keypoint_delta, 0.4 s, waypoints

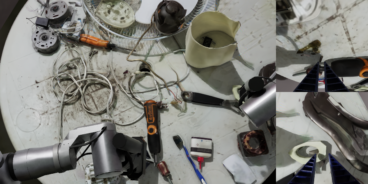R 386 940 262, 29 91 31, 74 0 -67, 31. L 31 956 74, 34 94 -2, 5 0 100, 14. Camera 979, 0 95 30, 100 0 0

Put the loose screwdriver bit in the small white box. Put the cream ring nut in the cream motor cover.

R504513505501500500501500500 L504512500501500500500500500
